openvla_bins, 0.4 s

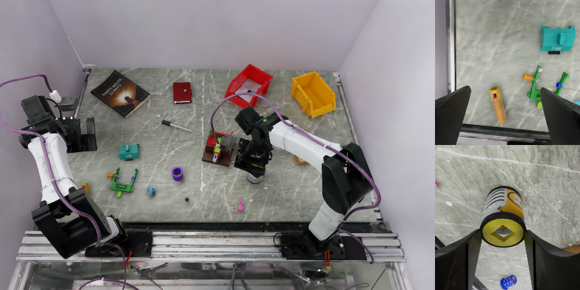R 133 76 985, -19 48 86, 22 -83 51, 56. L -429 3 899, -9 -6 99, 99 -8 8, 90. Camera 953, 3 -52 -85

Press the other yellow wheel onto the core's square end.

127 134 138 128 128 128 41 128 128 128 128 128 128 252
